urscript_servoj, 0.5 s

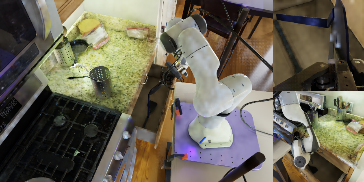R joints -52 66 -26 -105 83 107 -12, 430 232 -86, -37 63 -68, 66 69 28, 3. Camera -521 274 1079, 60 8 -80, 13 -99 0
servoj([-0.9122, 1.1484, -0.4598, -1.8292, 1.4400, 1.8667, -0.2072])
rq_move(246)

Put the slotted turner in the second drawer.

servoj([-0.9432, 1.4661, -0.4001, -1.4704, 1.4601, 1.9490, -0.0195])
rq_move(254)
